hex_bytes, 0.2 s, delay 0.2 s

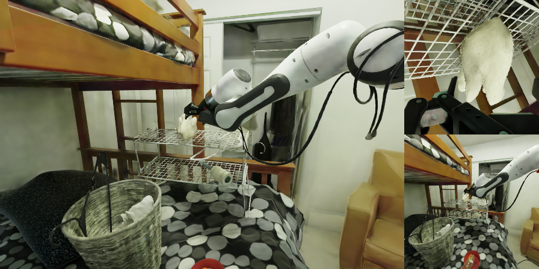R -37 133 905, -50 55 67, -86 -34 -37, 89. Camera 590, 0 22 98, 100 0 0

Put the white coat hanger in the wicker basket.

7F97FB7FC8037FB2EC000
